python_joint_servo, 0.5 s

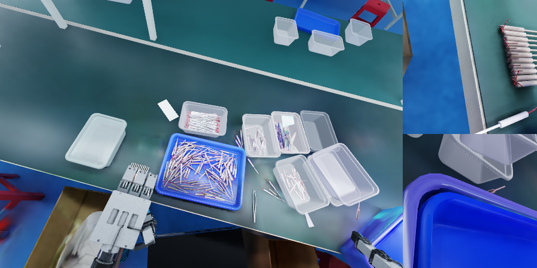R joints 82 -77 20 99 -109 -129 -70, 226 -482 144, 57 -2 -82, -1 100 -4, 141, tips -102 -34 150, -164 -200 127, -135 -219 125, -105 -237 123. L joints -118 -74 9 92 -112 72 -89, 382 195 30, 19 23 -96, 96 14 22, 70, tips -101 55 141, -116 141 143, -87 156 141, -57 167 137. Camera 348 62 631, 41 -12 -90, -9 -99 10
right.servo_j([1.423, -1.351, 0.350, 1.722, -1.894, -2.243, -1.230])
right.gripper.move(0.141)
right.move_thumb(-0.102, -0.034, 0.150)
right.move_index(-0.164, -0.200, 0.127)
right.move_middle(-0.135, -0.219, 0.125)
right.move_ring(-0.105, -0.237, 0.123)
left.servo_j([-2.067, -1.299, 0.152, 1.598, -1.955, 1.253, -1.550])
left.gripper.move(0.070)
left.move_thumb(-0.101, 0.055, 0.141)
left.move_index(-0.116, 0.141, 0.143)
left.move_middle(-0.087, 0.156, 0.141)
left.move_ring(-0.057, 0.167, 0.137)

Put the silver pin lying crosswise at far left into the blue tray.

right.gripper.move(0.142)
left.servo_j([-2.089, -1.269, 0.162, 1.587, -1.944, 1.210, -1.599])
left.gripper.move(0.074)
left.move_index(-0.115, 0.141, 0.143)
